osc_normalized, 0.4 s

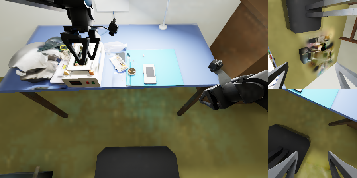R 413 -251 197, 29 13 -95, 42 -91 0, 59. L 502 173 303, -61 1 -79, -79 0 61, 92. Base. Camera 221 25 587, 50 -1 -86, -1 -100 0

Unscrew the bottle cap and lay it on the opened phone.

[0.000, 0.000, 0.000, 0.000, 0.000, 0.000, -0.20, 0.000, 0.000, 0.000, 0.000, 0.000, 0.000, -0.83, 0.119, 0.011, 0.001]
